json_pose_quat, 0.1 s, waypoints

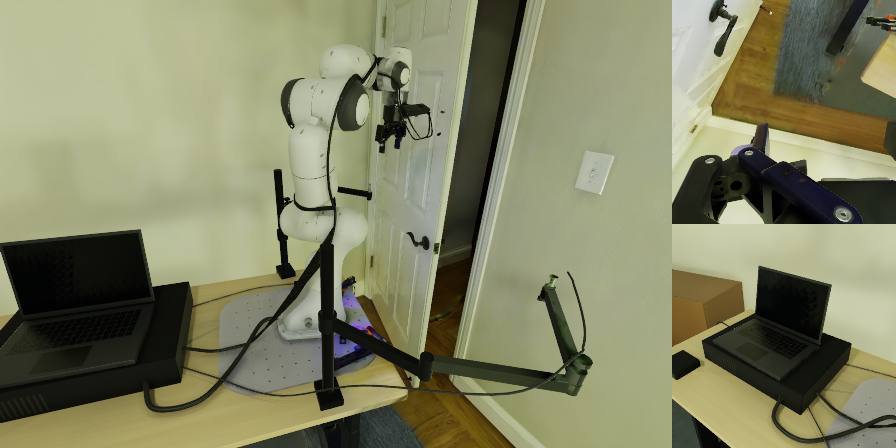R 317 -344 456, 6 1 -100, -45 89 -2, 83. Camera -830 206 740, 87 -26 -43, -28 -96 0
{"arm": {"position": [0.317, -0.344, 0.456], "rotation": [0.033, -0.232, 0.972, -0.003], "gripper": 0.083}}

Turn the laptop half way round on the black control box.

{"arm": {"position": [0.414, -0.260, 0.501], "rotation": [0.001, -0.479, 0.878, -0.001]}}
